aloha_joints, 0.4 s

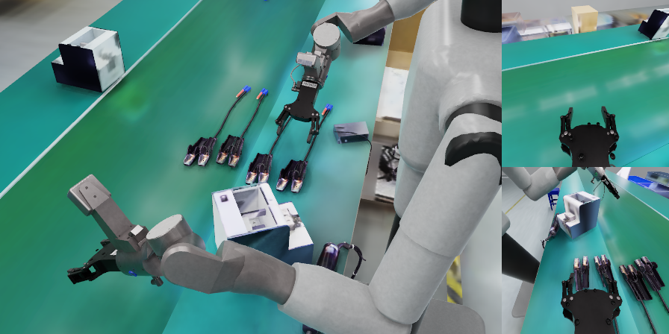R joints 53 82 -83 -111 45 -4 43, 315 -155 99, 9 81 -58, 99 -11 0, 69. L joints -14 20 -11 -96 8 52 -41, 575 338 114, 79 -22 -57, -27 -96 0, 70. Camera 136 787 797, 23 -73 -64, -96 -29 0
[-0.240, 0.350, -0.190, -1.675, 0.134, 0.912, -0.715, 1.00, 0.921, 1.435, -1.452, -1.935, 0.787, -0.066, 0.756, 0.99]

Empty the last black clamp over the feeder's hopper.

[-0.240, 0.350, -0.190, -1.675, 0.134, 0.912, -0.715, 1.00, 0.851, 1.414, -1.507, -1.950, 0.733, -0.107, 0.629, 1.00]
